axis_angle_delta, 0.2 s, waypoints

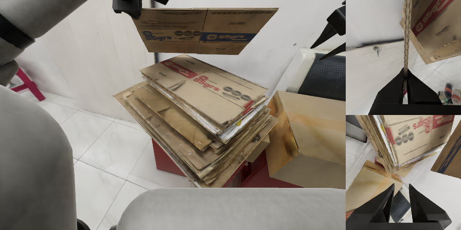R 419 -305 312, 43 17 -89, 82 34 46, 34. L 602 177 350, 71 0 -70, -70 5 -71, 4. Base. Camera 64 60 439, 71 -1 -70, 0 -100 1

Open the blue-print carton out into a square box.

right position: 0.0 0.0 0.0; rotation: -0.31 0.94 0.15 0.2; gripper: 3.5
left position: -1.0 -0.4 1.4; rotation: 0.26 0.64 0.72 6.6; gripper: 0.0
base: 0.0 0.0 0.0
